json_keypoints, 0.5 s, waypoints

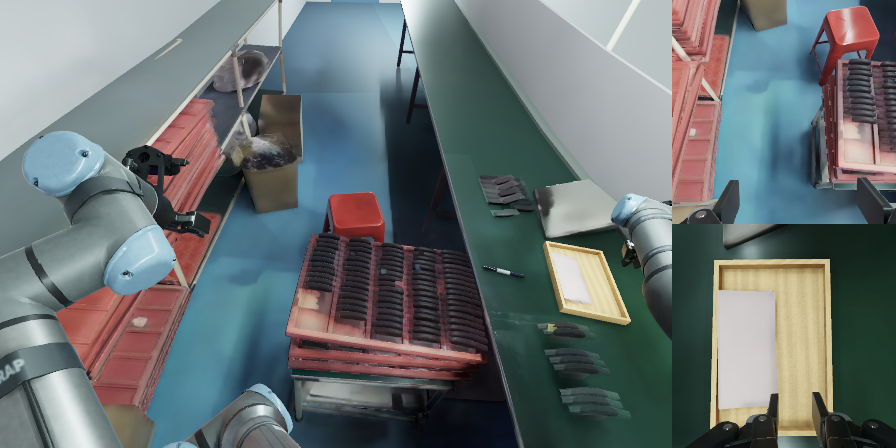R 596 -774 181, 20 -2 -98, -15 -99 -1, 29. L 376 376 421, 47 1 -88, 3 -100 1, 88. Camera -60 53 931, 69 3 -72, 7 -100 3
{"right": {"points": [572.0, -770.7, 298.8, 599.8, -749.3, 181.4, 592.5, -798.0, 181.2]}, "left": {"points": [319.7, 375.3, 526.8, 377.4, 322.7, 421.0, 374.1, 430.2, 420.4]}}

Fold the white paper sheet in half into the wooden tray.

{"right": {"points": [562.9, -770.3, 313.9, 591.0, -749.3, 196.5, 583.9, -797.5, 196.3]}}
